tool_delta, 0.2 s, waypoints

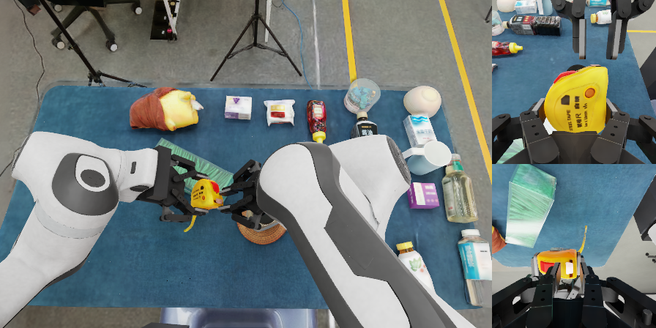R -33 573 141, -70 71 1, -2 0 -100, 25. L -92 621 165, 71 70 0, 0 0 -100, 64. Camera 857, 1 93 36, 100 -1 0

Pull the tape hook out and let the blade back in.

R502496509499500499501 L500500500500500500460
